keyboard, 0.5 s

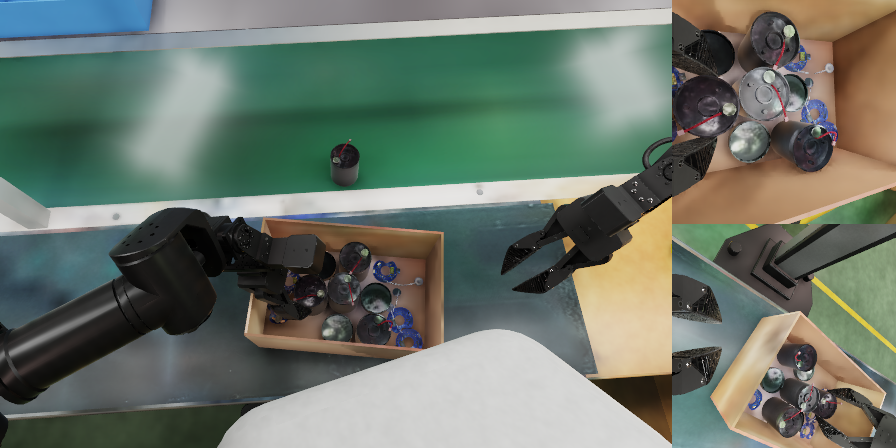R 271 666 181, -53 80 -29, -48 0 88, 23. L -44 786 188, 48 88 -8, -17 0 -99, 58. Camera 861, 0 93 38, 100 0 0

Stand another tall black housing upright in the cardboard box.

R> x1 L> r2 w1 i1 z15
